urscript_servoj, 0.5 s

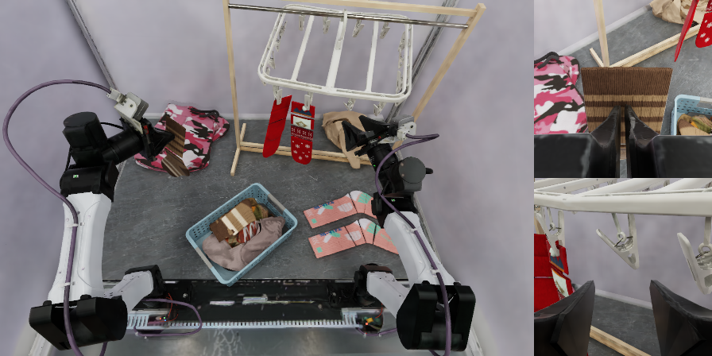R joints -3 55 37 43 -23 10, 344 -245 380, 85 37 38, 40 -92 0, 49. L joints 10 58 67 -22 47 10, 309 232 363, 77 -62 -15, -63 -78 1, 3. Camera -193 1 891, 57 -2 -82, -1 -100 2
servoj([-0.0518, 0.9613, 0.6461, 0.7477, -0.4090, 0.1734]) # right
rq_move(110) # right
servoj([0.1665, 1.0069, 1.1629, -0.3809, 0.8235, 0.1720]) # left
rq_move(247) # left

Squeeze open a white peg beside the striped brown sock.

servoj([-0.0523, 0.9613, 0.6466, 0.7491, -0.4133, 0.1737]) # right
rq_move(106) # right
servoj([0.1514, 0.9996, 1.1574, -0.3758, 0.8082, 0.1640]) # left
rq_move(254) # left
